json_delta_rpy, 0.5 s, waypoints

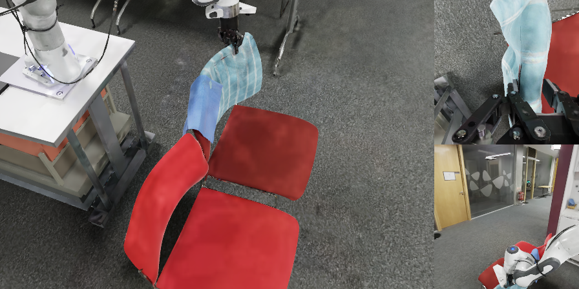R 579 372 758, 15 -7 -99, 92 -37 17, 39. Camera 938 -782 1705, -21 56 -80, 94 35 0

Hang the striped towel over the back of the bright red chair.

{"arm": {"position": {"x": -22.5, "y": -6.3, "z": 81.1}, "rotation": {"roll": 14.2, "pitch": -7.8, "yaw": 3.2}, "grip": 0.00}}
